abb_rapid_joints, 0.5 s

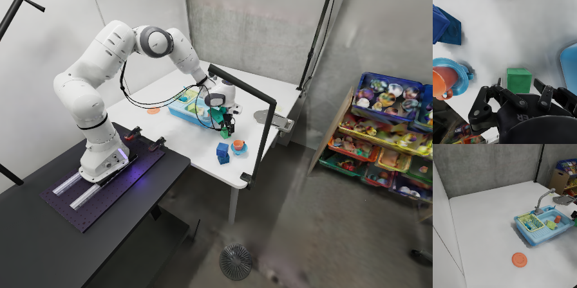R joints -15 56 -15 -99 25 151 -14, 551 -315 34, -1 0 -100, 51 86 0, 87. Camera -265 -733 848, 60 36 -71, 51 -86 -1
MoveAbsJ [-14.7,55.6,-14.9,-98.9,24.6,150.8,-14.1], vmax, fine, tool0;
g_MoveTo 87.2;

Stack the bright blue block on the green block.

MoveAbsJ [-13.3,46.4,-17.9,-106.9,24.8,149.1,-8.3], vmax, fine, tool0;
g_MoveTo 87.6;
